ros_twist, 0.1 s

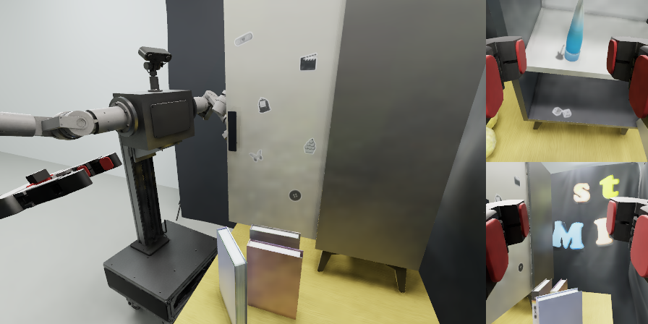R 429 -522 488, 86 39 34, 41 -91 -1, 106. L 804 190 428, 90 12 -42, 17 -98 8, 106. Base. Head 0 34. Camera 1006 -833 707, -45 82 -34, 88 48 0

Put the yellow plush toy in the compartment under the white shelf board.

right_twist: {linear: {x: 0.000, y: 0.000, z: 0.000}, angular: {x: 0.00, y: 0.00, z: 0.00}}
right_gripper: {position: 0.106}
left_twist: {linear: {x: -0.047, y: 0.169, z: -0.248}, angular: {x: -0.81, y: 0.25, z: 0.48}}
left_gripper: {position: 0.106}
cmd_vel: {linear: {x: 0.000, y: 0.000}, angular: {z: 0.00}}
head: {pan: 0.00, tilt: 0.00}
